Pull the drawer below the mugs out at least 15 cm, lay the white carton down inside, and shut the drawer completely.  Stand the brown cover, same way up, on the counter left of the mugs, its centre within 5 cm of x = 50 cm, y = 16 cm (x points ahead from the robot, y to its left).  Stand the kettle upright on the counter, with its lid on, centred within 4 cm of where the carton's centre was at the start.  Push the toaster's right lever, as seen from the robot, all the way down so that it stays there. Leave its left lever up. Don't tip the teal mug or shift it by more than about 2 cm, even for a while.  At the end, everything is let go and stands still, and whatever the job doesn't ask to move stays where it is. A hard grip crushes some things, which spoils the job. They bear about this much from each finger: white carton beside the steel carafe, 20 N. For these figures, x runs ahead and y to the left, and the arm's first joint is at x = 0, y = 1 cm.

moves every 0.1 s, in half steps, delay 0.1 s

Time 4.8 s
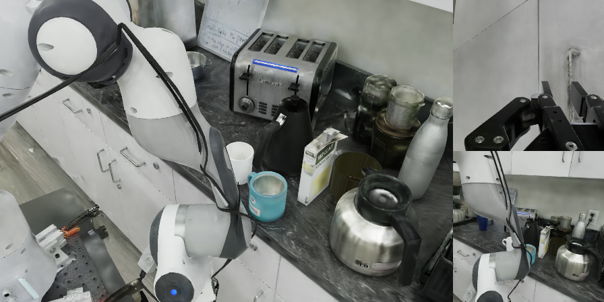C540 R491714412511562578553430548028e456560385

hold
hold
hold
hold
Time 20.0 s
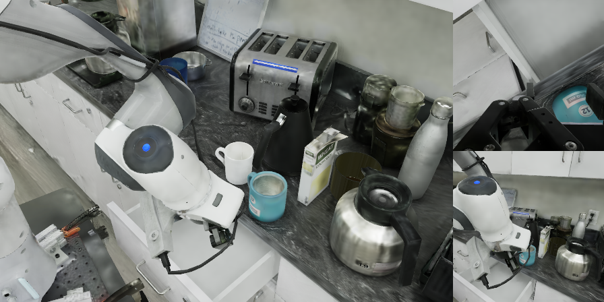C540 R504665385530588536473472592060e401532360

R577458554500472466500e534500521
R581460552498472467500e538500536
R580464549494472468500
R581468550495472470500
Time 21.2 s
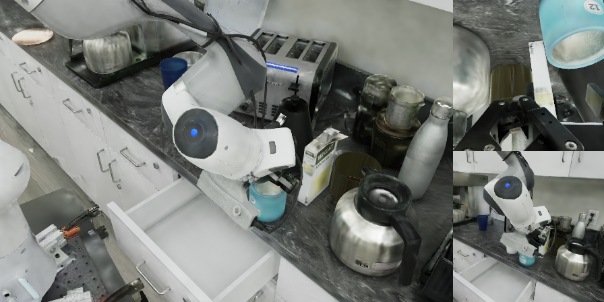C540 R535651406548572550434492575060e415533380

R531500513496490489500
R531498511498490488500
R528498508498492488500
R527498506499492490500
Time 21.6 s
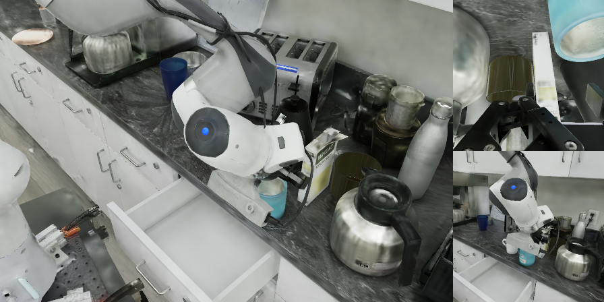C540 R539651408548571551430496572060e418535386

R525498507499494490500
R525498507501494489500
R521498506501494491500
R514500504500496494500
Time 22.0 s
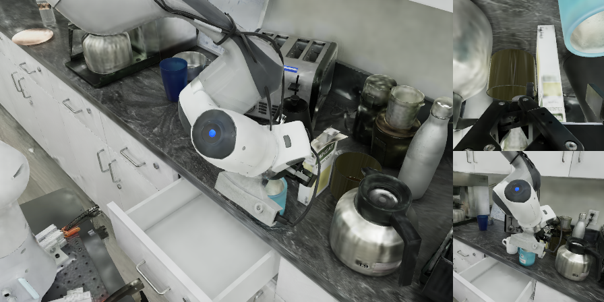C540 R542651409549570552428498570060e420536390

R509500503500498494500
R506498505
R504498505
R504498505
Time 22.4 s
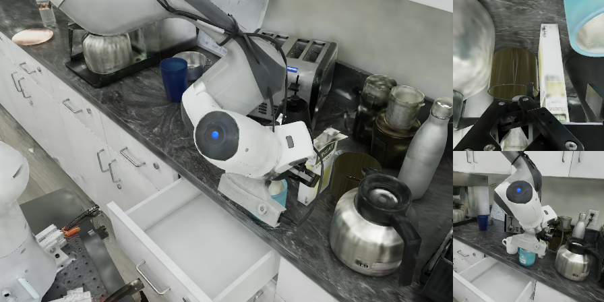C540 R543651409550569552428499569060e420537391

R504498505
R501500504
hold
hold
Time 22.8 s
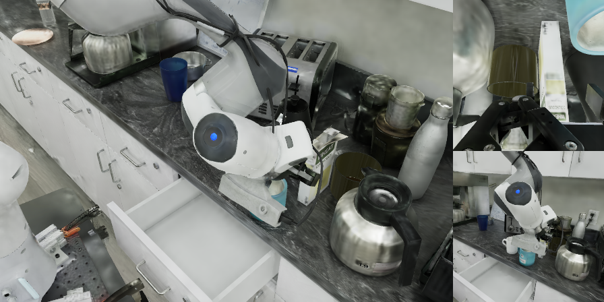C540 R544651409551568553428500569060e421537391

hold
hold
R515514516
R531530532
R543550543
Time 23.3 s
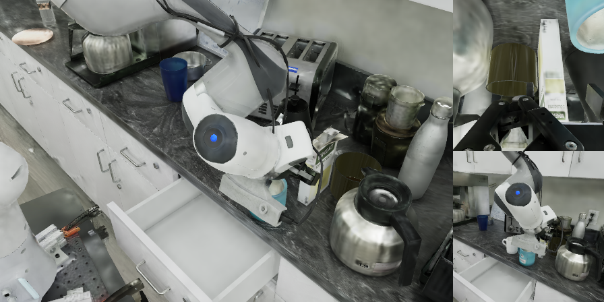C540 R544651411551567554428500569060e422537393

R552568547
R551574543495500504500
R551574537492500502500
R543558524494502502500
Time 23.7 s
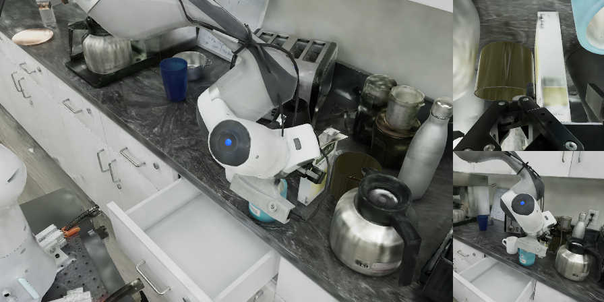C540 R550658419551566555427499569060e428543402

R534540515
R523520506
R516504499
R510496497
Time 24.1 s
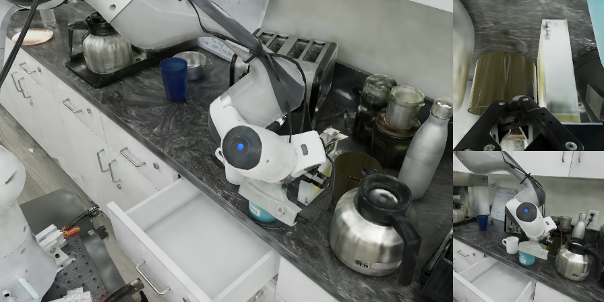C540 R554665421550568553427500569060e432549410

R508494498
R504496499501502502460
R504496499501502502460
R502498499501502502464
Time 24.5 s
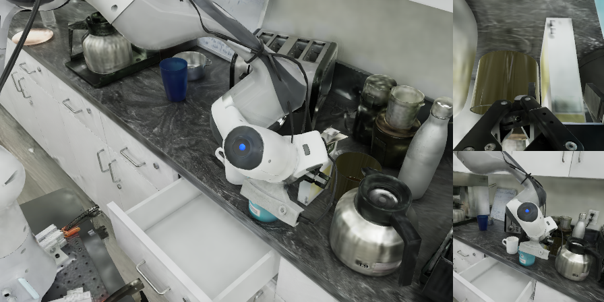C540 R554665421551568553427501569052e433550410

R500498500501502502474
R500500500501500502485
R500500500499500503495
hold
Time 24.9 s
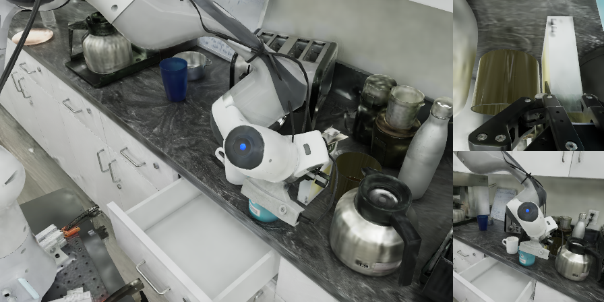C540 R555665421551568553428500569021e433550410

hold
hold
hold
hold
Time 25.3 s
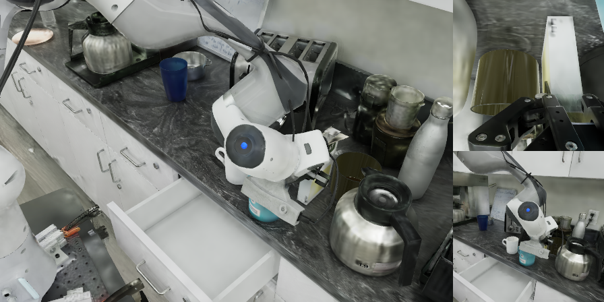C540 R555664421550568553428500569021e433550410

hold
hold
R490478501
R481454506
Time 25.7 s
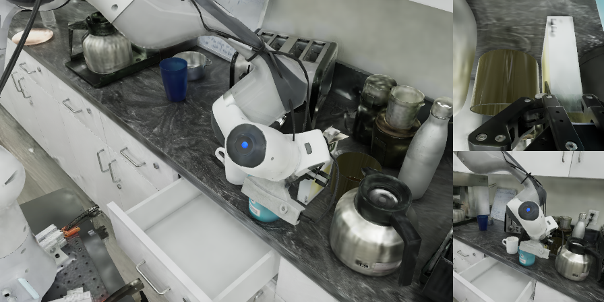C540 R555664421550568553427500569021e432549410

R465414515
R451378524
R437352528505506503500
R424344526508508506500
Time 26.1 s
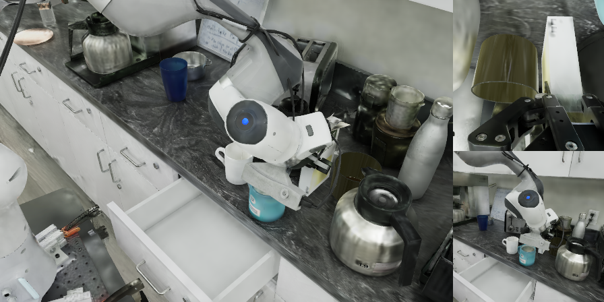C540 R554655423550571550428502569021e427545405

R421348522512510511500
R420358520515510514500
R431404515516508512500
R435422514516506510500
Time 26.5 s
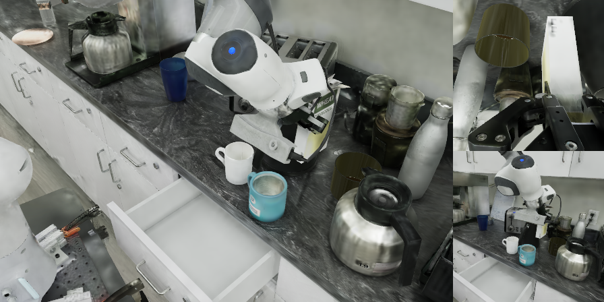C540 R549632425550574545432501574021e416535388

R439436513512506511500
R448458514509504510500
R459474515510500505500
R467494508508498504500
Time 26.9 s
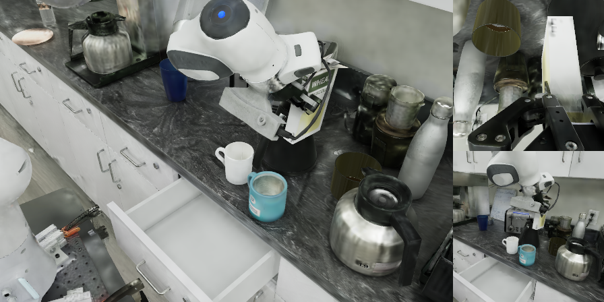C540 R545621426549574546435495576021e411532373

R472506504505498503500
R476510503
R476510505
R481506506
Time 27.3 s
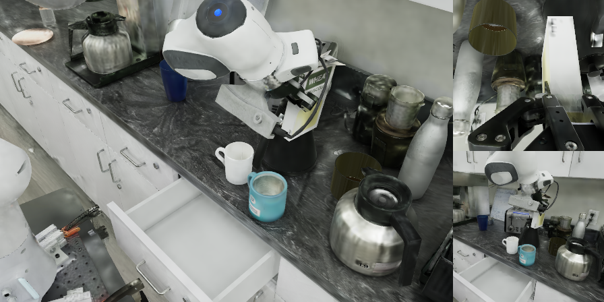C540 R543621426548574547436494576021e409532370

R487502504
R494498502
hold
hold
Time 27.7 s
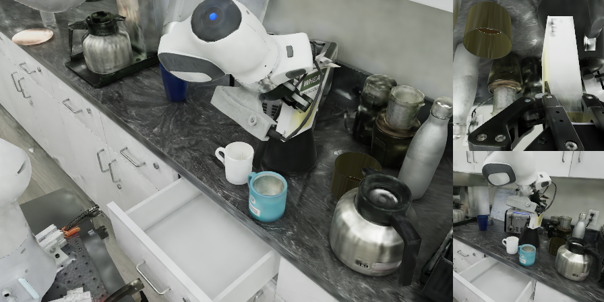C540 R541621427548573548435492576021e409532368

hold
hold
hold
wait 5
R480498489498506507500
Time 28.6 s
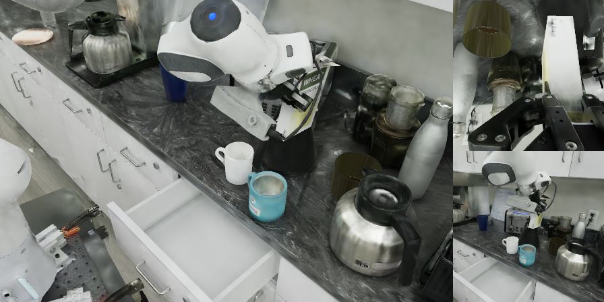C540 R541621427548573549435492576021e408532367

R457494482500512513500
R431488473502520520500
R409478470506522525500
R400474466508524527500
